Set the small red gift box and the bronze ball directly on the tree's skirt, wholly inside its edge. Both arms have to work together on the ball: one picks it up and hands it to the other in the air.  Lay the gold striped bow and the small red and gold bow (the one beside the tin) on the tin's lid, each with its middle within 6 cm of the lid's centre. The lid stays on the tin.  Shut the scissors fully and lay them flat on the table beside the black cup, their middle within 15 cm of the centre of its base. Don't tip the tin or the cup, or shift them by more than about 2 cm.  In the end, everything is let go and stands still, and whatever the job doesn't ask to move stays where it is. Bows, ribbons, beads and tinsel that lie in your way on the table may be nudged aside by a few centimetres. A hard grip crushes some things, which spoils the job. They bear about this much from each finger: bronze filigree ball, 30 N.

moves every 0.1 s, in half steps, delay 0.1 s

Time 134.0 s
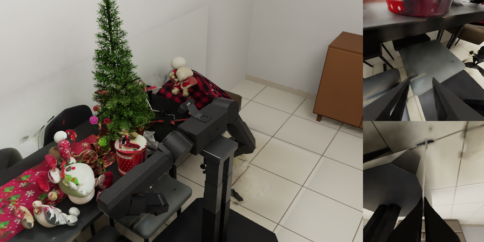C535 R556932695515595474578505562002e598830688 L457849580462550578590499544047e425780514

R570406485511444514499e601404516
R559396481512440511499e587396525
R531390475510438512499
R517386476509430511499
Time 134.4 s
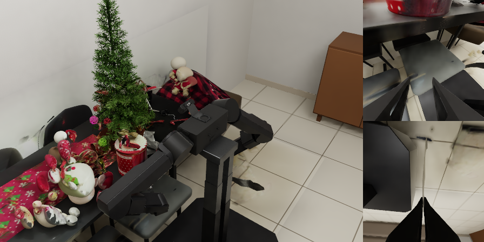C535 R571915693515598489548502588002e617812692 L457849580462550578590499544047e425780514

R495384471507426512499
R488386456505424506499
R479394452507424505499
R475398453509426505499
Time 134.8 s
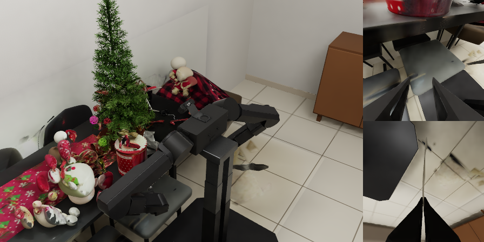C535 R570894691511599507498493600002e622794703 L457849580462550578590499544047e425780514

R486404457513430503499
R488406463515430503499
R498410476521434504499
R503414482525436506499
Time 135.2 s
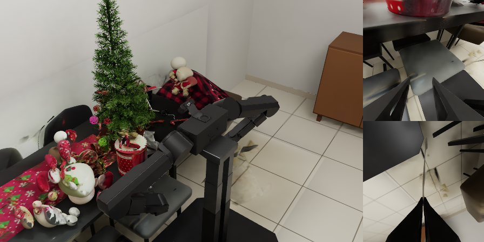C535 R566875689499596527449476583002e619783711 L457849580462550578590499544047e425780514

R508426481532440508499
R501436479534446514499
R503446469531450513499
R501448473534450514499
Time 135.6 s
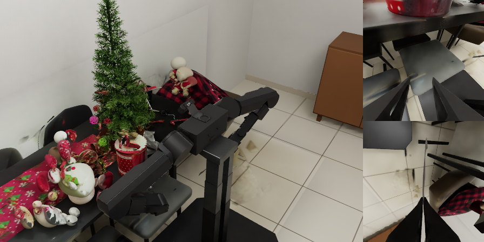C535 R563860689472582550425449542002e617775715 L457849580462550578590499544047e425780514

R499442467538454518499
R497434461540456521499
R499438454541458519499
R496440454542460520499
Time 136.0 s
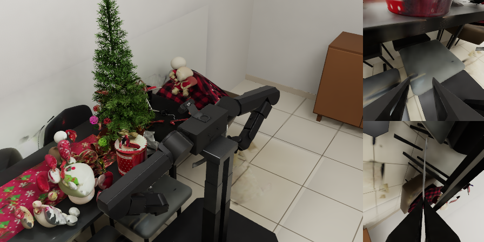C535 R558844683438553558431428493002e618774714 L457849580462550578590499544047e425780514

R489436448539460525499
R482432440535458528499e521498481
R463438445515462529499e513496487
R443444458501468530499
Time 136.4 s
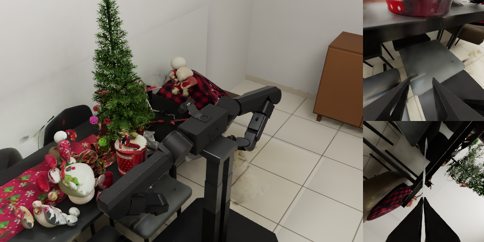C535 R553828672413521544458423452002e620774713 L457849580462550578590499544047e425780514

R411436476489466534499
R393434492476470534499
R388424508470470532499
R394424519463470527499
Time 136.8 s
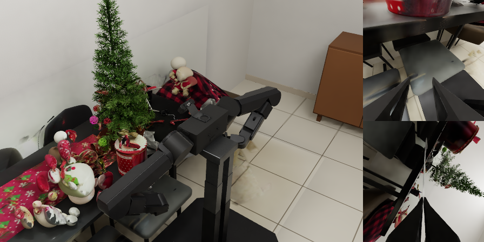C535 R536818666402507521485411458002e619774714 L457849580462550578590499544047e424780514

R403434527467472526499
R411448533469476525499
R439470529478484520499
R463490527490494516499
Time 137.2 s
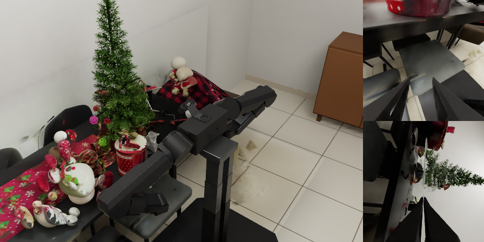C535 R517807671400494500506401484002e615774718 L457849580462550578590499544047e424780514

R484510518495498504499
R495508509
R498504504
R498504504
